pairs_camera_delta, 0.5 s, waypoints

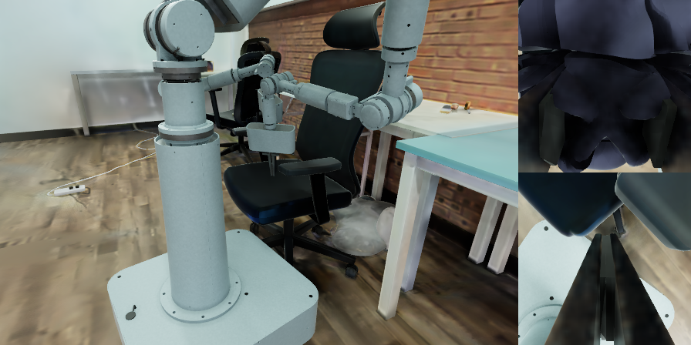R 51 -7 1076, 9 80 59, 95 11 -29, 0. L 53 -167 1303, 7 77 63, 40 56 -73, 37. Camera 1066, 0 -92 -38

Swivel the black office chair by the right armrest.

R: position x=+67 y=-1 z=+1 rotation rx=+0.1 ry=-0.2 rz=+0.3 | L: position x=-123 y=+80 z=-60 rotation rx=+0.4 ry=-0.1 rz=+0.9 grip=-37
